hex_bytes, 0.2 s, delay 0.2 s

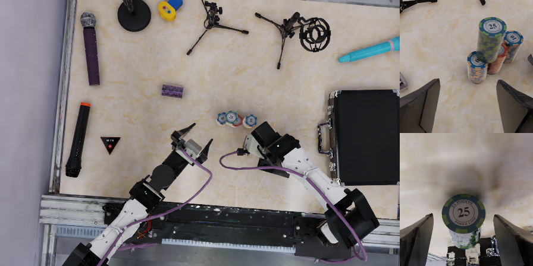R 287 1258 -20, 17 98 -5, 28 0 96, 66. L 4 1139 56, 63 17 76, 77 0 -64, 66. Camera 1281, 0 100 5, 100 0 0

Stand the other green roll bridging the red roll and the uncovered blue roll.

8057F7800800800800450800800800800800800427
